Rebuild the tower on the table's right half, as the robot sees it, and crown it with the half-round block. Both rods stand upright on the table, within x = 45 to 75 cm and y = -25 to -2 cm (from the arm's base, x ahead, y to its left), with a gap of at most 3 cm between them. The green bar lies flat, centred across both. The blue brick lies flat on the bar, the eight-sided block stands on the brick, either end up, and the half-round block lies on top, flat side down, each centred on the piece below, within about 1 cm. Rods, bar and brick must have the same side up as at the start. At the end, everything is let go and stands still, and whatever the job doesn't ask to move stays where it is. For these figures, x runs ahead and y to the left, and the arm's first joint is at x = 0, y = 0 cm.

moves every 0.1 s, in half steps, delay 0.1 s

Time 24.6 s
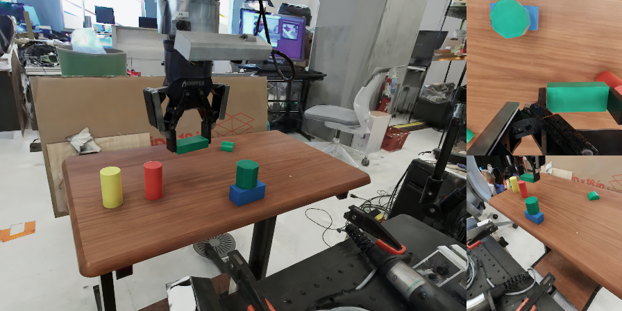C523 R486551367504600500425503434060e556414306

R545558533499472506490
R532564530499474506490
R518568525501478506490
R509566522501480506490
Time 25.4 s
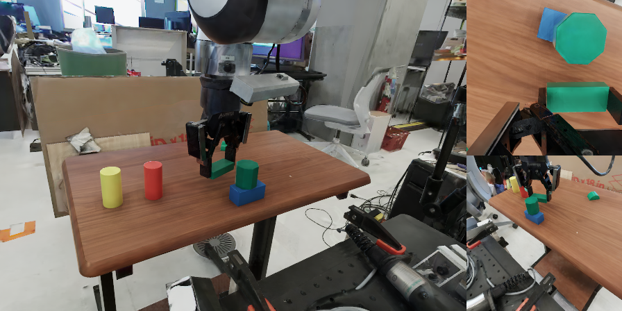C523 R498563371502600498439500420060e557417313

R488534517503496503490
R488536517
R486536518
R486536518
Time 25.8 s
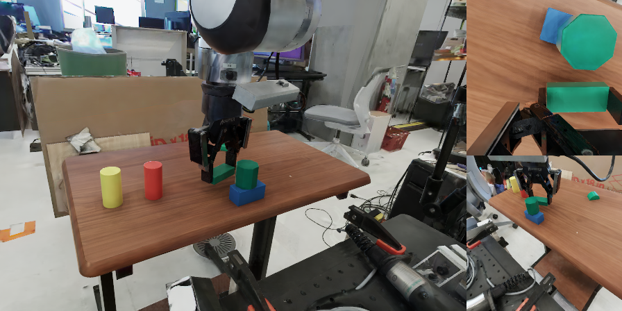C523 R498566371502600498441500419060e557419314

R484532518
R484526518
R482520519
R482516521
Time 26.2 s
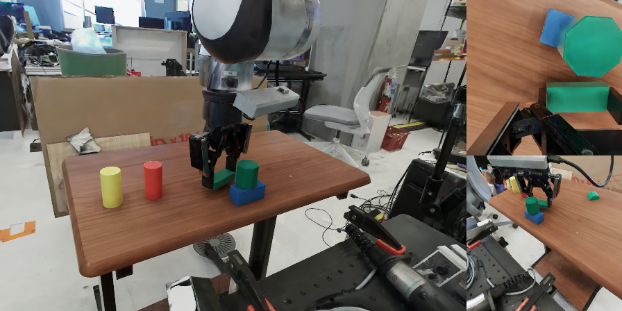C523 R499568371502600498441499419060e556420316

R482516521
R482516521
R485516516
R488512511
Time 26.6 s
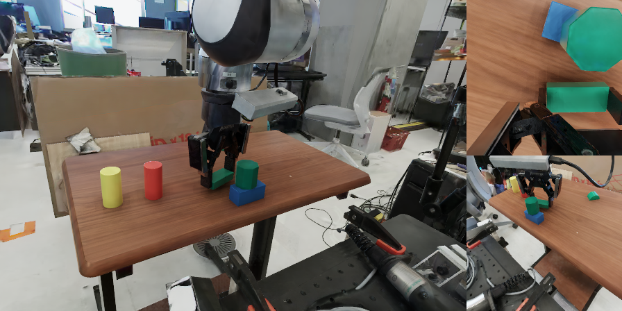C523 R498569372501600499441500419060e556421316

R493508506
R497502503
hold
R502496500
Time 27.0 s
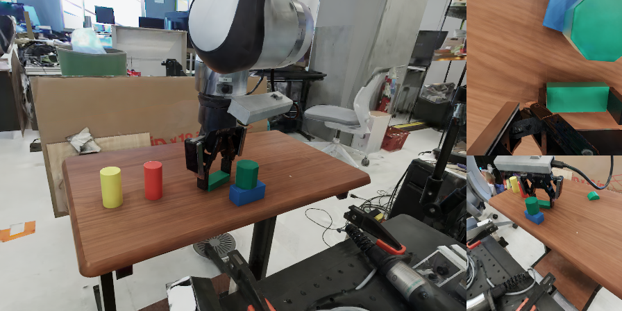C523 R496571374501600499441500419060e554422318

R503496497
R503496497
R503496497
R503496497
R503496497
R503496497
R503496497
R503496497
R503496497
R503496497
R503496497
R503496497
R503498497
R503498497
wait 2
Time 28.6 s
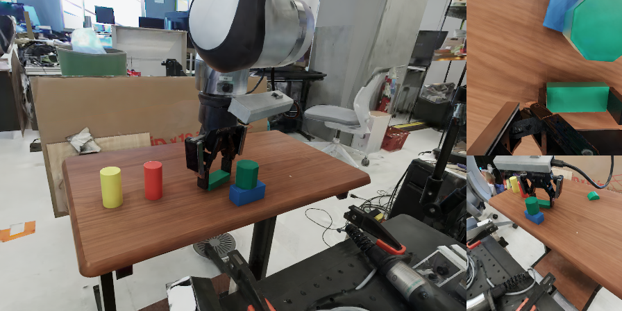C523 R496570374501600500441500419060e555422317

hold
hold
hold
R500500500500500500523
R500500500500500500523
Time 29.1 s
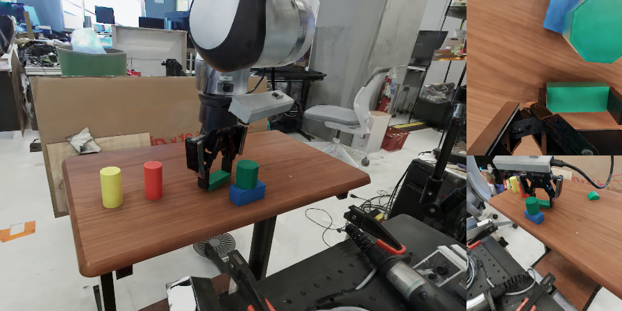C523 R497570373501600500441500419060e555422317

R500474500500500500523
R500450500500500500517
R486418491500492500509
R468398479498482500500
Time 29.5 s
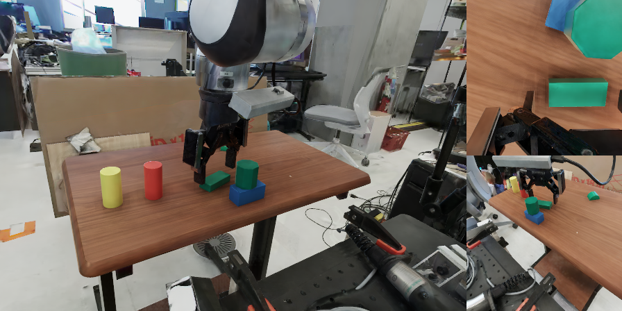C523 R496567374501600500441501419083e556420316

R443398460498474500500
R426408447496470501500
R415438442497470503500
R409466443497470503500
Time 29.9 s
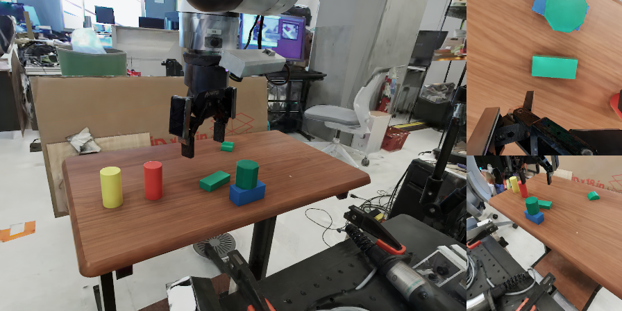C523 R489553370502600501450502413084e558415308

R419486453494476501500
R425508462494478501500
R434522472494480501500
R438532480496482501500
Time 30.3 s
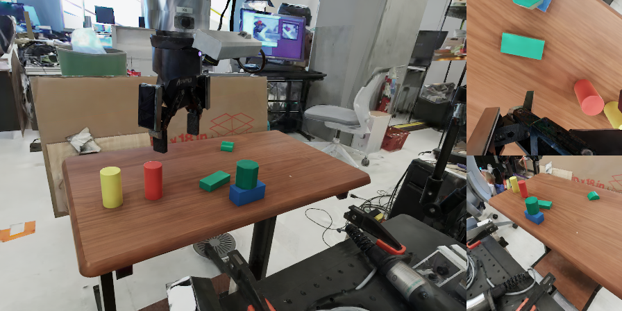C523 R480549362501600502460502408084e556414305

R443536484496484501500
R448534489496484501500
R456534496497488503500
R466532502497492503500
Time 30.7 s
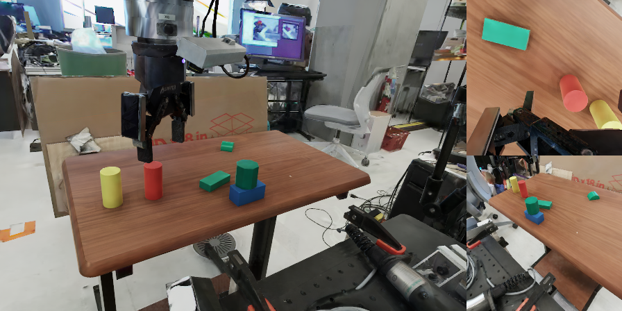C523 R475552358502600501466501406084e553415307

R471534507499494502500
R473534508499494502500
R473534508
R473534508
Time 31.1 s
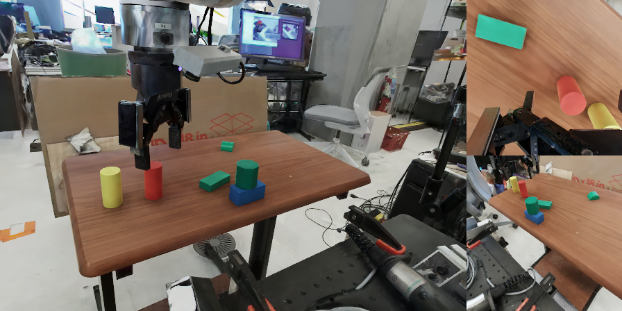C523 R474555358502600500468501405084e552417308

R474528510
R474522510
R474518510
R474516510
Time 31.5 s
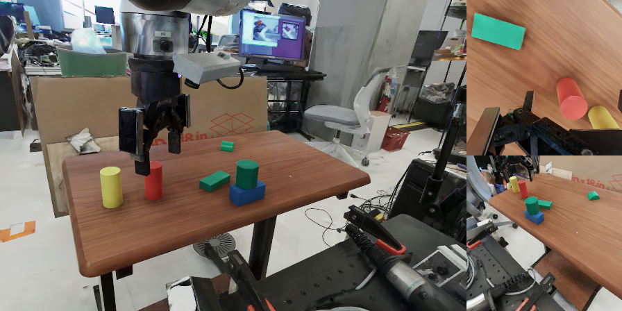C523 R474557358502600499468500405084e551418310

R477514507
R485512506
R491508504
R499502502
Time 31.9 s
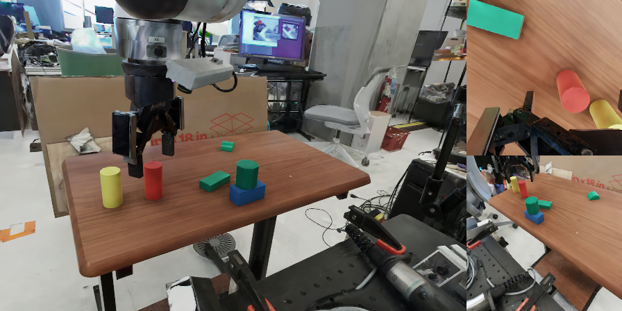C523 R471559359501600500469500405084e550420311

hold
R504496499
R504496499
R503496497
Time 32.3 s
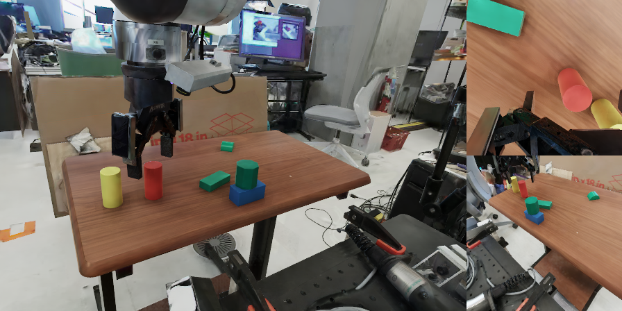C523 R471559359501600500469500405084e549420312

R503496497
R503496497
R503496497
R503496497
R503496497
R503496497
R503496497
R503496497
R503498497
R503498497
R503500497
hold
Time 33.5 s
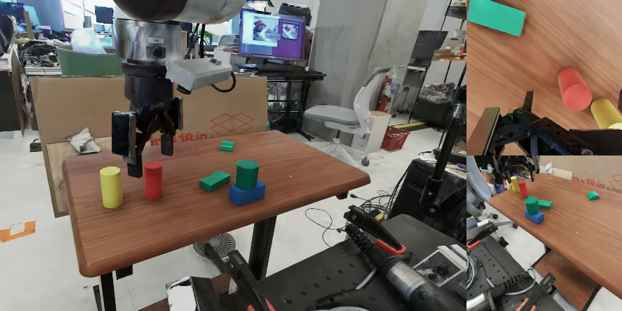C523 R471559359501600500469500405084e549420311

hold
hold
hold
hold
R500500500500502500460
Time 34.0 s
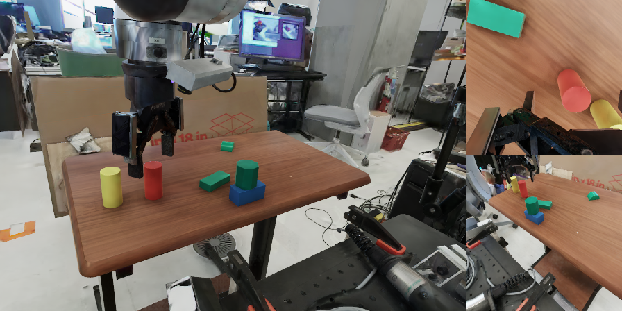C523 R471559359501600500469500405084e550420311

R500500500500502500460
R500500500500502500460
R500500500500502500460
R500500500500502500460
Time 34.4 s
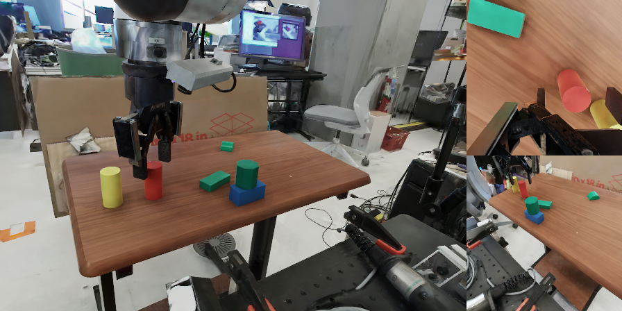C523 R471559359501600500469500405058e550420311

R500500500500502500460
R500500500500502500460
R500500500500502500464
R500500500500500500470
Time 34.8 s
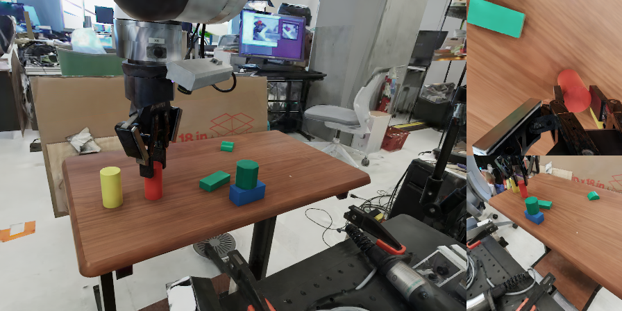C523 R471559359501600500469500405030e550420311

R500500500500500500470
R500500500500500500470
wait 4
R500476500
R500452500
R526446513500496500490
R554450522498492500490
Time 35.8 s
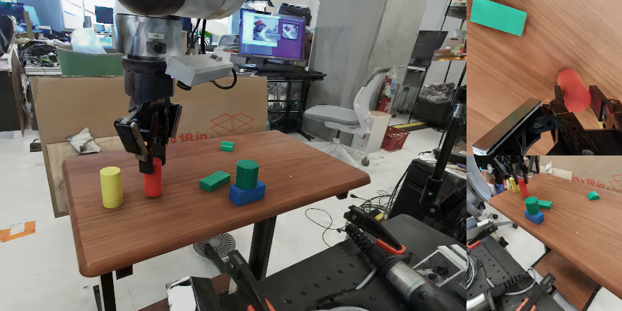C523 R471556360500600501469501405030e551419310

R576462527498488499490
R592476532496486499490
R594484532496484499490
R587488529496484499490
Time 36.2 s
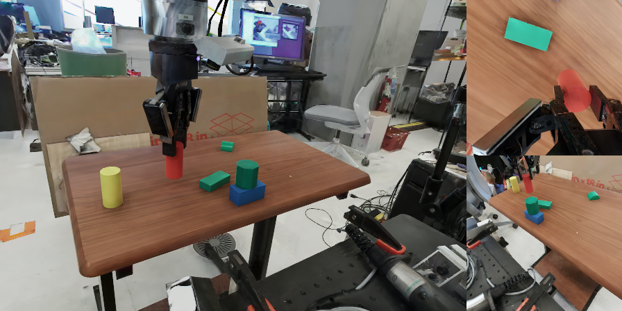C523 R481551365501600501472501404030e556415307

R585488530498484500490
R583490530498484500490
R579490529499484502490
R579492533499482502490
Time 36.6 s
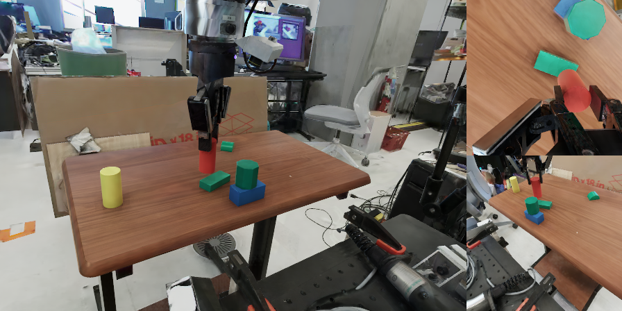C523 R494550371502600500477501403030e561412306

R580494537499482502490
R578496537499484504490
R579498539501484504490
R581500541501484504490
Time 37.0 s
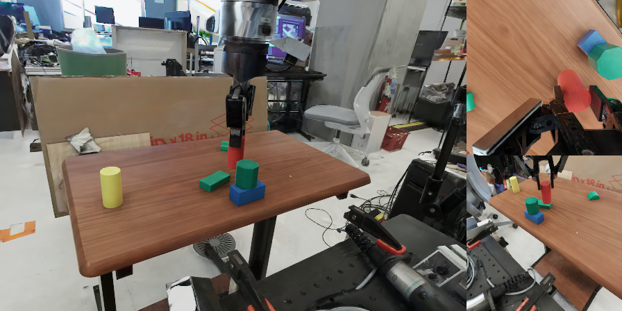C523 R507549376502600499483500401030e565411306

R577502540501484504490
R577504542501484504490
R577506542501482504490
R575506542500482502490
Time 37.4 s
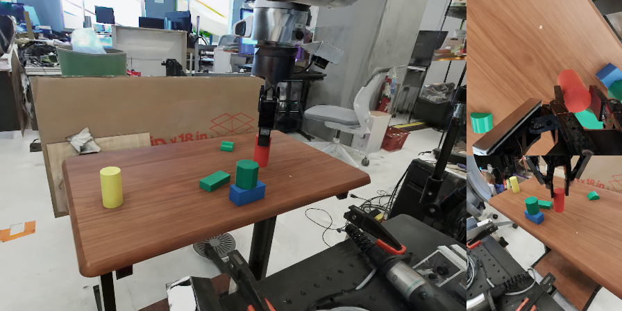C523 R520550382502600500489500401030e569410306

R571510539500484502490
R562514537501486504490
R551516533501486504490
R542518529501488504490
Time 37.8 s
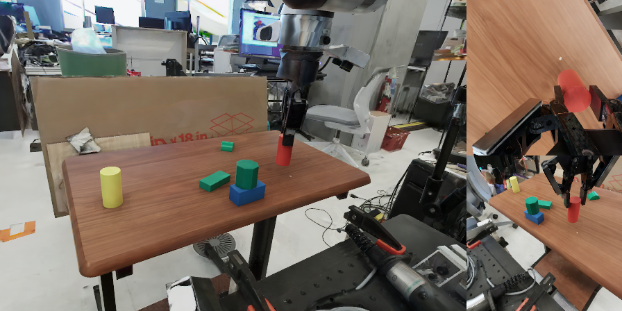C523 R532551388502600500494500400030e572411307

R531518526499488504490
R515518519499490504490
R504524516499492504490
R495528513501494504490
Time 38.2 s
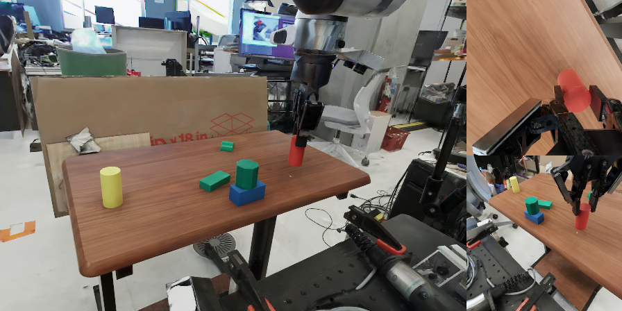C523 R538552390502600500497500400030e574411308

R491532512501494504490
R493534512
R494534512
R494534512
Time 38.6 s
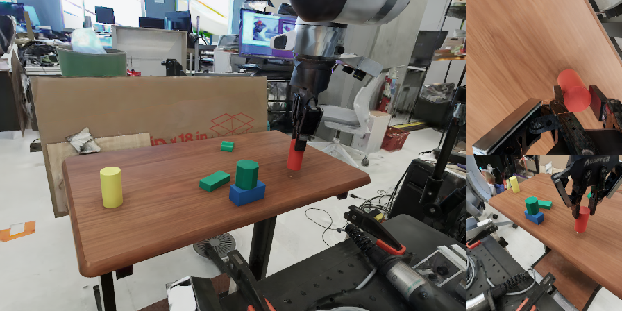C523 R538554390501600500498500400030e574412310

R495528513
R495522513
R495518513
R495514513
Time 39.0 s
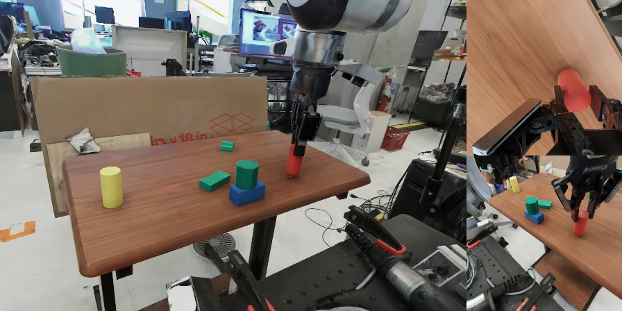C523 R538557390501600499497499400030e574413311

R495512513
R497512513
R496508511
R496504509
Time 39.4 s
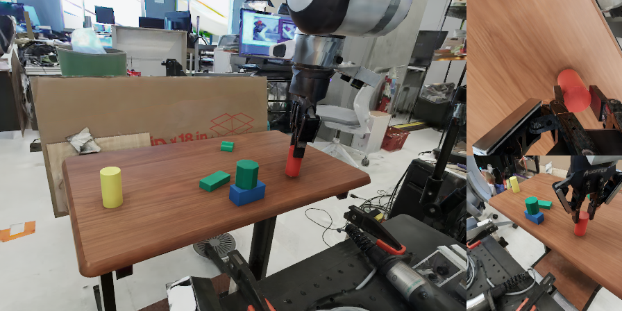C523 R537558390501600500500500400030e574413312

R496500507
R497498505
hold
hold
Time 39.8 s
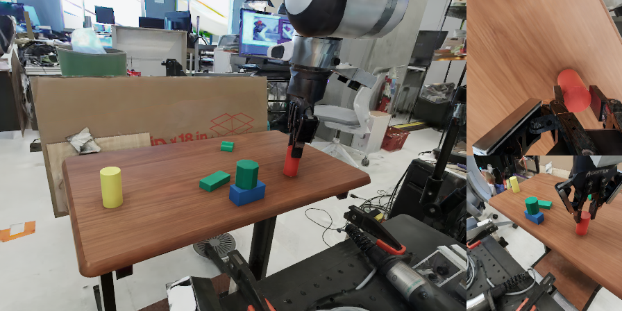C523 R537559392500600500500500400030e573414314

R503500497
R503500495
R501500496
R501500496
R501500496
R501500496
R501500496
R501500496
R501500496
R501500496
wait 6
R500496500500502500540
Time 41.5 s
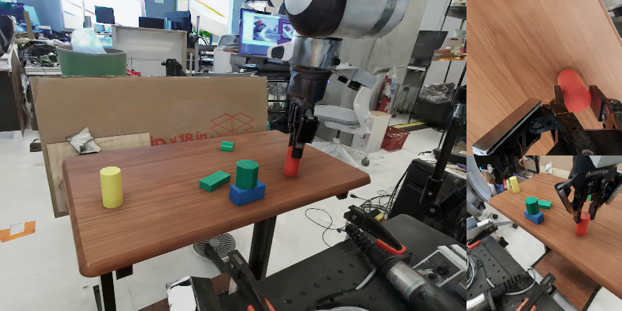C523 R537559391501600500500500400030e573414314

R500496500500502500540
R500470500500502500540
R500442500500502500540
R474440487500502500537
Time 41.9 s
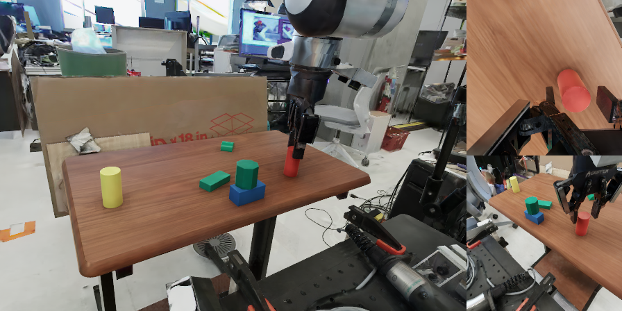C523 R537558391501600500500500400050e573414313

R445446474500502502529
R419462459499502502521
R434478462499502502512
R431488459
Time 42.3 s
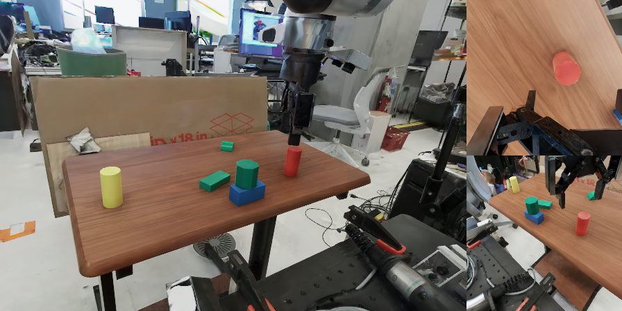C523 R530551389502600501502501400082e572411308

R433492458
R424492454
R440490465
R438490463
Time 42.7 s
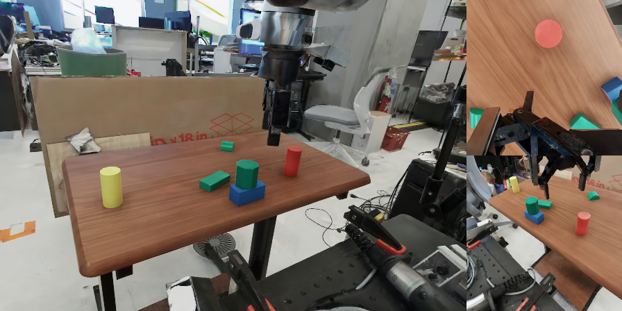C523 R520551383501600500502500400083e569411307

R434490462
R425492458
R439492469
R435492470
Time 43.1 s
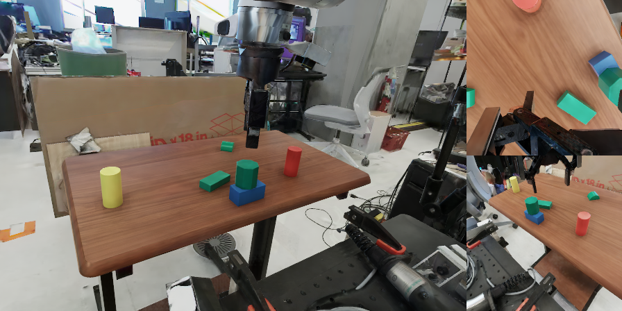C523 R510550377501600500501500400083e567411306

R432494471
R421494467
R437496478
R431500475
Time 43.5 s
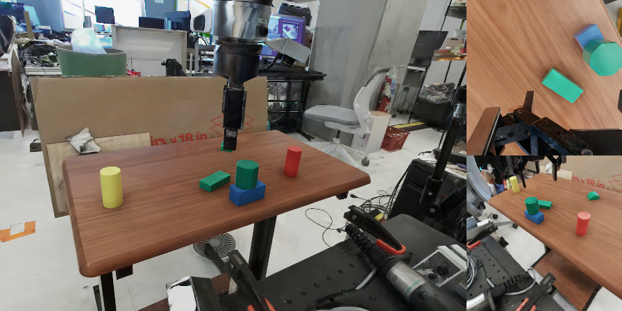C523 R501550371501600500501500400083e564411305

R427504476
R414508473
R430508479
R425510478
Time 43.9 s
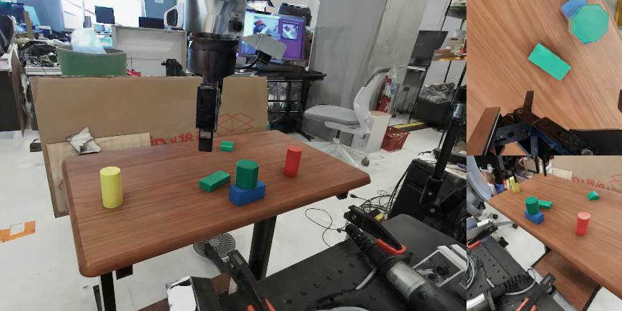C523 R491549366501600501501501400083e561411304

R421512477
R411512471
R428512480
R425512476
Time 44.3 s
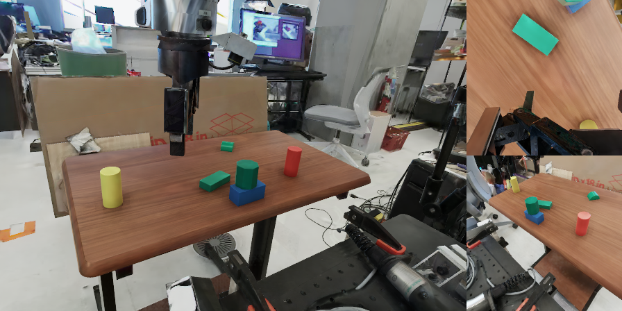C523 R481550361501600501501501400083e557413305

R421514477
R409516472
R426514480
R427518478
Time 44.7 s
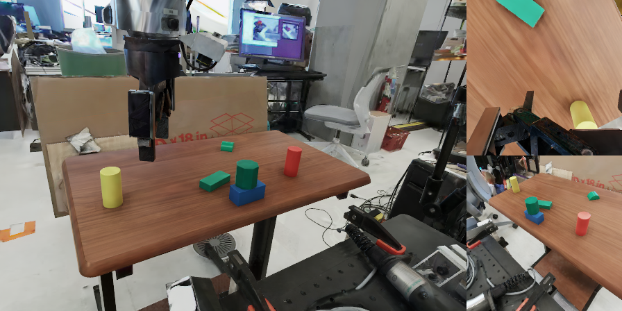C523 R471550356501600501501501400083e553415306

R432520483
R435522484
R439522485
R446520488
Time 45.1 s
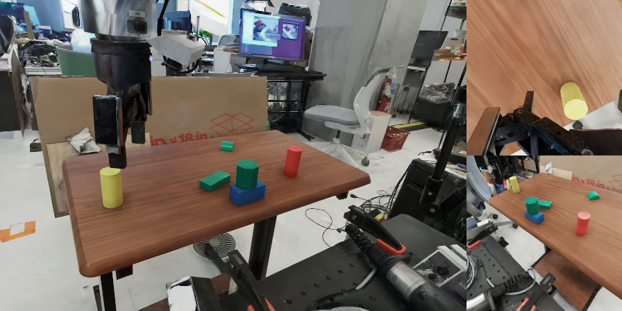C523 R463552352501600501501501400083e549418308

R455516494
R469520501
R479522505
R485526508
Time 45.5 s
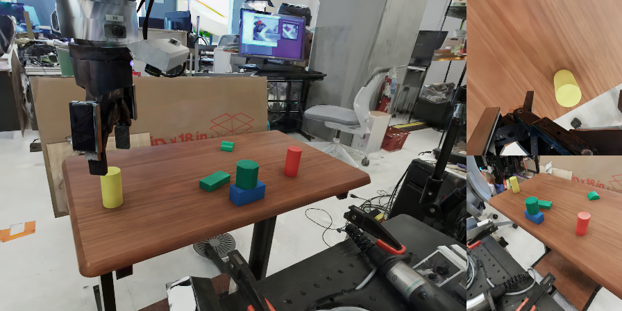C523 R458554350501600500501500400083e546420309

R488528509
R488528509
R486528509
R483522508
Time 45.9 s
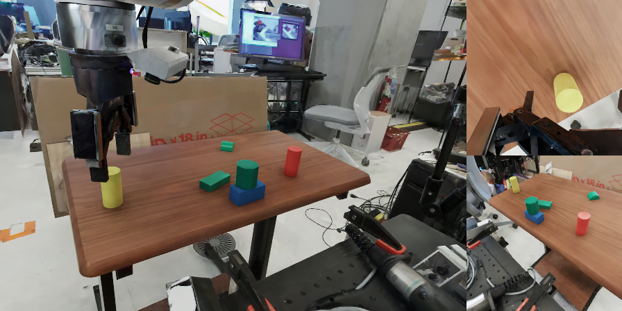C523 R459556350502600500501500400083e545422310

R481516508
R481512508
R482510510
R485508508
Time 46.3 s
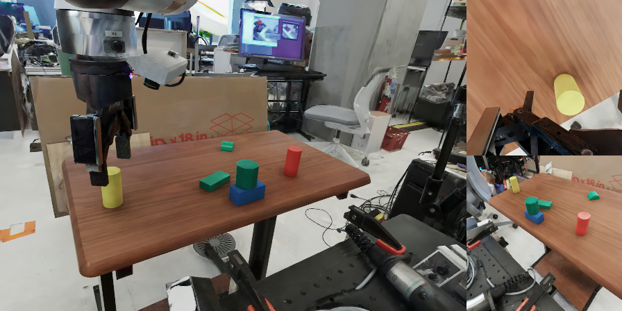C523 R458558350502600500501500400083e544423311

R489508507
R495504503
hold
hold
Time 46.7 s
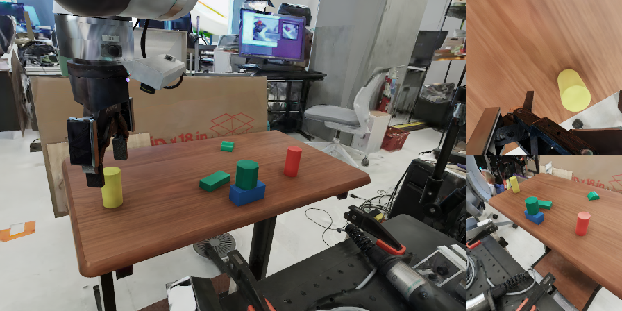C523 R456559351501600500500500400083e543424312

hold
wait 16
R503500497
R503500497
hold
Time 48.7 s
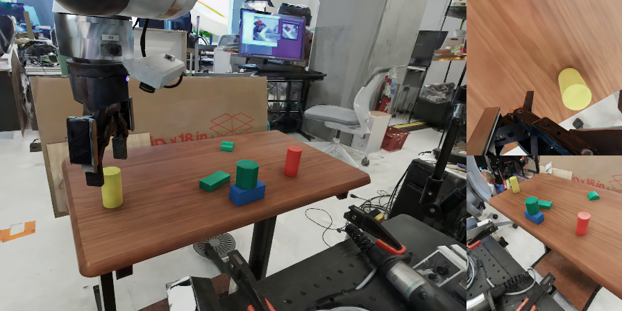C523 R456559351501600500500500400083e543424312

hold
R500500500500500500460
R500500500500500500460
R500500500500500500460
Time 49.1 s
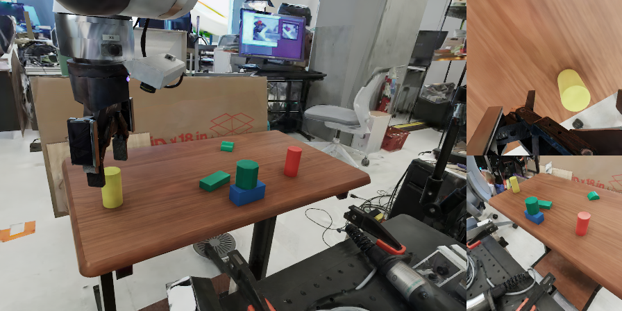C523 R457559351501600500500500400076e544424311

R500500500500500500460
R500500500500500500460
R500500500500500500460
R500500500500500500460
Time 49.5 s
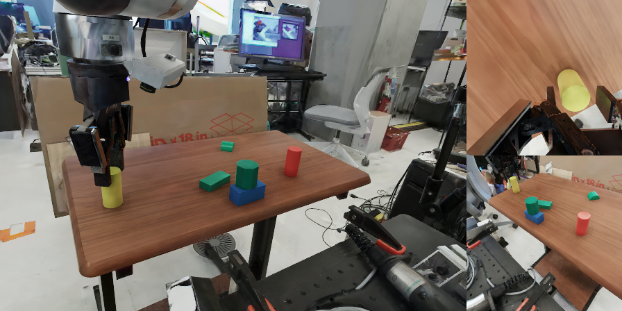C523 R457559351501600500500500400040e544424311

R500500500500500500465
R500502500500500500470
R500502500500500500470
R500500500500500500470
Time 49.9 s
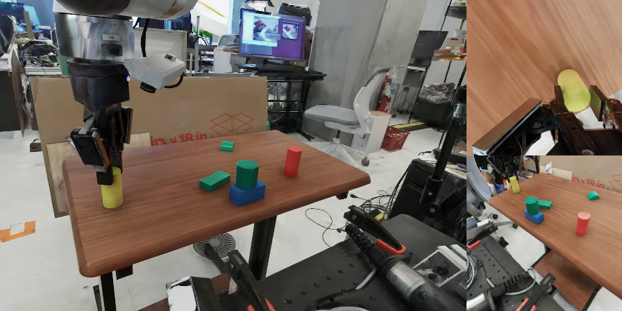C523 R457559351501600500500500400030e544423311

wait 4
R500476500
R500452500
R526450513
R554456522
R581470532
R597482537
